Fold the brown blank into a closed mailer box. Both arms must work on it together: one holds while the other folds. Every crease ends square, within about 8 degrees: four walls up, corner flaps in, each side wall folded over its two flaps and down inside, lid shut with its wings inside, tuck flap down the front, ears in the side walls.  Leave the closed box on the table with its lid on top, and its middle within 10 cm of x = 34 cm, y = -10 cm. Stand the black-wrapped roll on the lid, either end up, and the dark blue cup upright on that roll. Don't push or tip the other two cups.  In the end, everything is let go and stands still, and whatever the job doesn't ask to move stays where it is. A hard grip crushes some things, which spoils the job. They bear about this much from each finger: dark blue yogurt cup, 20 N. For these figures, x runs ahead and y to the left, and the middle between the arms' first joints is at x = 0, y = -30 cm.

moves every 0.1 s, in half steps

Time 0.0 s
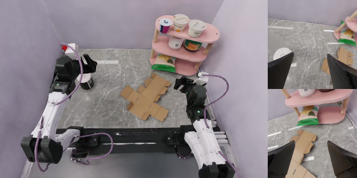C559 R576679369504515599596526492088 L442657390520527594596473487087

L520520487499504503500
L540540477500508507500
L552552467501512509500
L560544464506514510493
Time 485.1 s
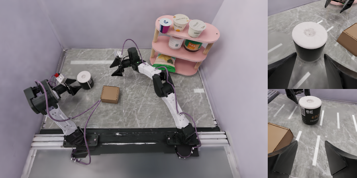C559 R463711411404512474474498597074 L411714390568511572573496432072

R483562477488496496500
R484558479488496496500
R483560480488496496500
R482568479487496494500
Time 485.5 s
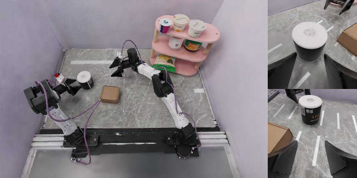C559 R462713411404512474474497596074 L411714390568511572573496432072

R480568477487498494500
R483556477488498496500
R485544481491498496500
R489544483491498496500
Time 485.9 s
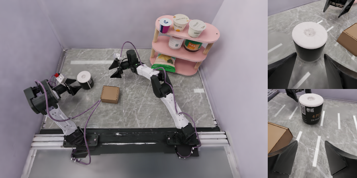C559 R461714411404511473473497596074 L411714390568511572573496432072

R491548482488498496500
R492548484487498494500
R493550481487498494500
R494550483488498493500
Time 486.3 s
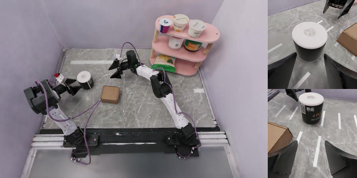C559 R461717410404511473473499596074 L411714390568511572573496432072

R495538484490498495500
R498520489493500497500
R502506496
R504498502
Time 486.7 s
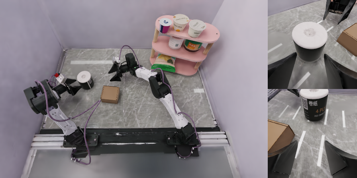C559 R460722408405512471472505596074 L411714390568511572573496432072

R502490506
R502488506
R502488506
R502488506
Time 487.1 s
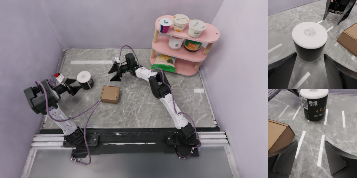C559 R460722408405512472472504596074 L411714390568511572573496432072

R502490506
R502490506
R502490506
R500490504
R500490504 L502504503501500502500
R499490503 L503508508500500504500
R499490503 L505512511500500507500
R499492503 L507516515500500507500
R499492503 L508518512497500507500
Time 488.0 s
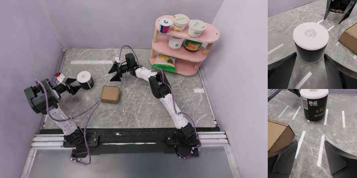C559 R460722408405512472472504596074 L412714392568511572573499431072

R499492503 L507520507496500505500
R499492503 L507516507
R498492501 L512512507
R498492501 L517512508497502502500
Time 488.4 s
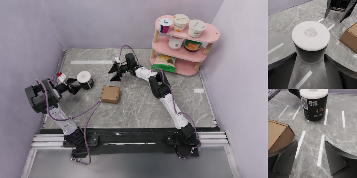C559 R460722408405512472472504596074 L412715393568513572572500431072

R498492501 L523508509498504501500
R501492502 L528508511498508501500
R501492502 L532506513498510501500
R500492500 L537504514498512501500
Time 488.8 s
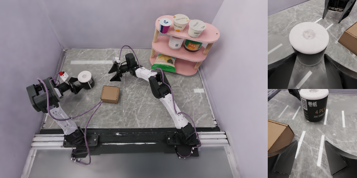C559 R460722408405512472472504596074 L416716394571514569570500428072

R498492501 L544506512498514501500
R500492500 L547508510497514499500
R500496500 L547510510497514499500
L546510509497516499500
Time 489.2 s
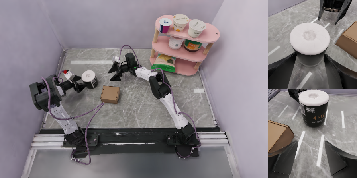C559 R460721408405512472472503596074 L422716396576514564565501424072

L547508510497516499500
L549508509497516499500
L549508506497516499500
L548508505496516498500
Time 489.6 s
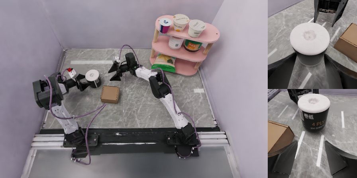C559 R460720408405512472472503596074 L428716398580514558559501419072

L544508505496514498500
L535508503496512498500
L532508501496510498500
L529506501496510498500
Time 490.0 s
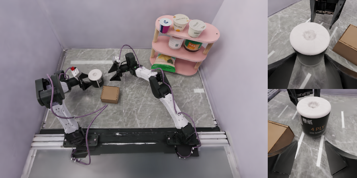C559 R460720408405512472472503596074 L432716399583514555555501416072

L529506501496510498500
L531506499496510498500
L531506499497510499500
L527508497497510499500
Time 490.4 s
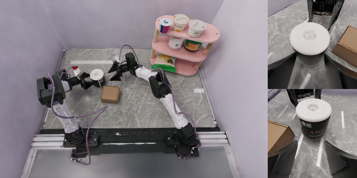C559 R460720408405512472472503596074 L435716400584514552552501415072

L519508497497508499500
L514508496496506498500
L510508494
L510506494
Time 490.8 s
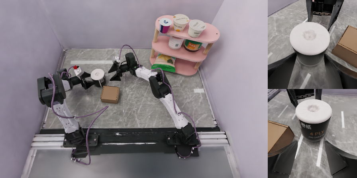C559 R460720408405512472472503596074 L436716400585515551551501414072

L510506494
L510506494
L510504494
L508502495
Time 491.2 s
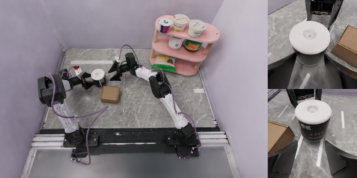C559 R460720408405512472472503596074 L436717400585515550550500414072

L506500494
L502500496
hold
hold
